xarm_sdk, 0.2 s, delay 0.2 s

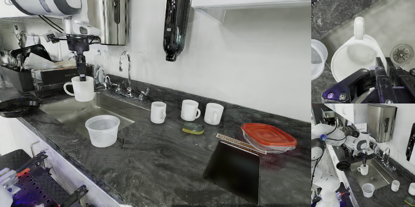R 394 123 335, 1 0 -100, 51 86 1, 7. Camera 24 -474 499, 79 49 -37, 55 -83 7
arm.set_servo_cartesian([394.0, 123.3, 334.7, 179.7, 0.4, 149.2])
arm.set_gripper_position(72)

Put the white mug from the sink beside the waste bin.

arm.set_servo_cartesian([388.3, 70.6, 342.9, 180.2, 0.1, 145.2])
arm.set_gripper_position(1)
